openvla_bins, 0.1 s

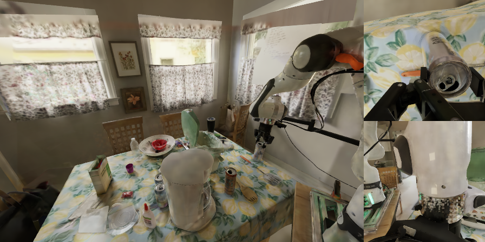R 561 168 901, -3 94 35, 23 34 -91, 57. Camera 662, -7 -93 -36

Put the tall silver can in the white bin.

128 128 128 128 128 128 163
